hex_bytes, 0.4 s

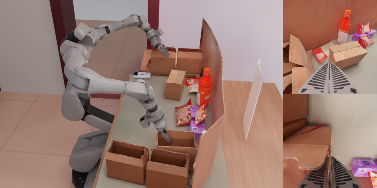R 158 1116 1169, 42 91 -4, 6 1 100, 7. L 205 1020 2029, 61 68 -41, -56 0 -83, 0. Camera 1256, 0 56 83, 100 0 0

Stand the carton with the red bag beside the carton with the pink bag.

8067F87FC800800800FFF800800800800800800FFF
